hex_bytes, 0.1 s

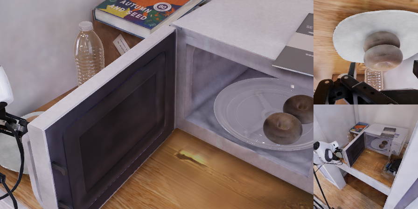R -251 569 736, 30 72 62, -90 0 43, 88. Camera 641, 0 57 82, 100 0 0

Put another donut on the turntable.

7E680786B800800800010
